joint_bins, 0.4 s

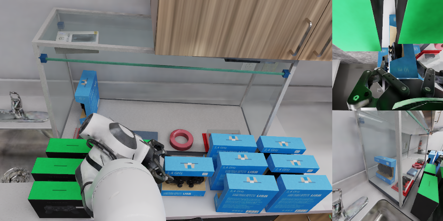R joints -140 38 117 -150 -91 103 125, 347 -340 151, -6 -75 -66, 100 -7 0, 74. Camera -122 -204 923, 69 -14 -71, -10 -99 10

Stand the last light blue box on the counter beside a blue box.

126 137 160 123 147 109 125 230
